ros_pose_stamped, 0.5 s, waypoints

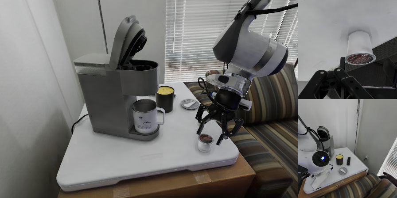R 482 89 54, -2 65 -76, -100 -2 1, 66. Camera 325 479 434, 65 -57 -51, -67 -74 -4
pose: {position: {x: 0.4821, y: 0.0893, z: 0.0537}, orientation: {x: -0.670, y: 0.656, z: 0.252, w: 0.240}}
gripper: {position: 0.0662}

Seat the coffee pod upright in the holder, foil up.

pose: {position: {x: 0.4897, y: 0.0897, z: 0.0456}, orientation: {x: -0.672, y: 0.652, z: 0.251, w: 0.244}}
gripper: {position: 0.0267}
